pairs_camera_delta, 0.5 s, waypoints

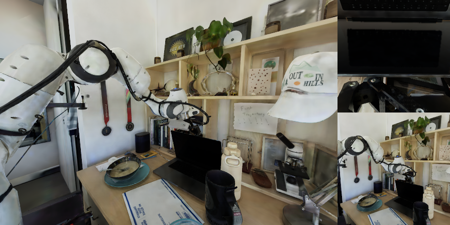R 148 163 823, 31 84 45, -75 -8 66, 88. Camera 483, 0 -99 -12

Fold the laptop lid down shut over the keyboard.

position x=-63 y=+54 z=-61 rotation rx=-5.7 ry=-0.6 rz=+4.8
